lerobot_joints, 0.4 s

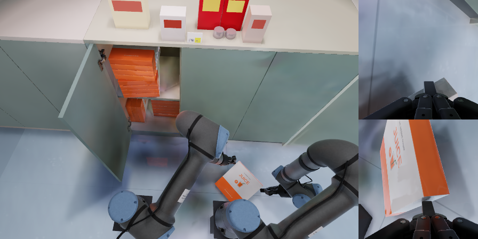R joints -142 -150 -120 -30 120 276, 210 -494 123, 13 66 -74, 43 -71 -55, 0. L joints -122 -158 -86 -170 -58 125, 380 -330 124, 15 -71 -68, 14 -67 73, 0. Camera -111 7 1454, 51 3 -86, 7 -100 0
{"right_j1.pos": -142.1, "right_j2.pos": -150.5, "right_j3.pos": -119.8, "right_j4.pos": -30.1, "right_j5.pos": 120.4, "right_j6.pos": 276.2, "right_grip.pos": 0, "left_j1.pos": -121.9, "left_j2.pos": -157.8, "left_j3.pos": -86.4, "left_j4.pos": -169.6, "left_j5.pos": -58.3, "left_j6.pos": 125.0, "left_grip.pos": 0}

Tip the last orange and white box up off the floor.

{"right_j1.pos": -139.9, "right_j2.pos": -148.0, "right_j3.pos": -123.5, "right_j4.pos": -28.0, "right_j5.pos": 121.7, "right_j6.pos": 278.2, "right_grip.pos": 0, "left_j1.pos": -119.7, "left_j2.pos": -155.2, "left_j3.pos": -89.3, "left_j4.pos": -170.5, "left_j5.pos": -56.7, "left_j6.pos": 127.3, "left_grip.pos": 0}
